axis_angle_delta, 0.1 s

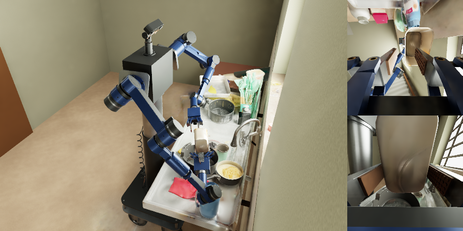R 366 -184 414, -32 93 15, 94 30 17, 70. L 287 -75 432, 36 -92 -13, 93 34 17, 36. Base. Camera 659 -1288 1397, -32 76 -56, 92 39 0

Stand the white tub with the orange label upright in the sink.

right position: 0.0 0.0 0.0; rotation: 0.92 -0.24 0.32 0.1; gripper: 6.6
left position: 0.6 -1.9 -0.1; rotation: 0.40 -0.91 0.07 0.5; gripper: 3.8
base: 0.0 0.0 0.0
